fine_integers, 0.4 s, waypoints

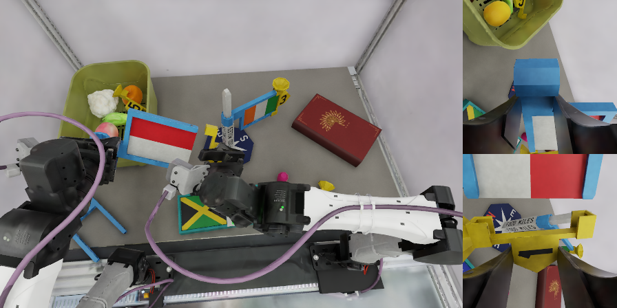R 226 50 294, 83 42 -36, 52 -36 77, 55. L 244 284 334, 85 19 -49, 52 -37 77, 38. Camera -33 32 816, 45 -3 -89, -7 -100 -1
22613,5038,29403,17889,15760,15755,5481,24447,28404,33429,19116,14483,12732,3796

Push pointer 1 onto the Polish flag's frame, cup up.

22436,6429,29643,17491,14801,15863,1397,24445,28388,33646,18971,14488,12719,0
